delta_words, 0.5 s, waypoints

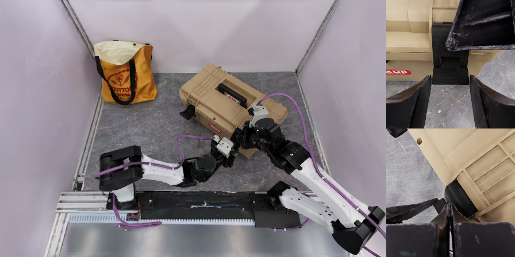R 159 745 379, -39 55 74, 92 28 27, 0. L 132 787 353, 67 9 74, 74 -4 -67, 51. Camera 954, -2 87 49, 100 3 0

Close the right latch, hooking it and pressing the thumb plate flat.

R right 5 down 2 away 1 tipright 2 L left 7 down 26 near 5 cw 1 tipleft 4 close 7
